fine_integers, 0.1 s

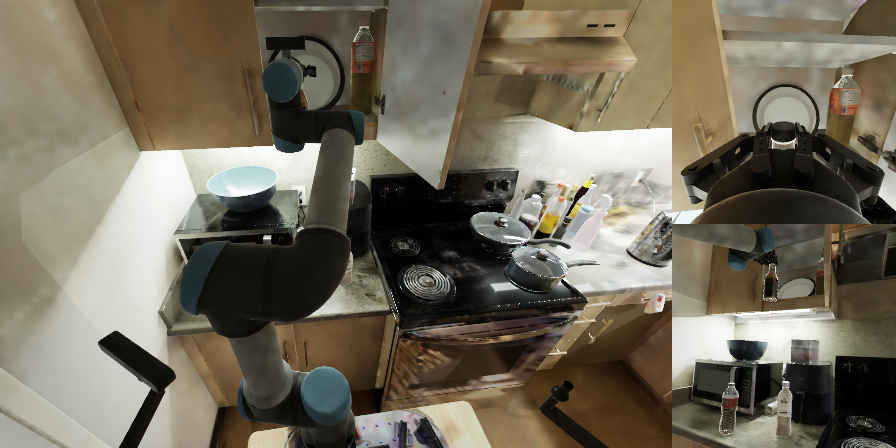R 631 -3 832, 99 -14 -3, -14 -99 0, 35. Camera -300 23 935, 80 -13 -58, -16 -99 0
63129,-314,83170,21881,-1523,21138,3548

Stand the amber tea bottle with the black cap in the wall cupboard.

66012,-558,88295,21907,-1518,21137,0
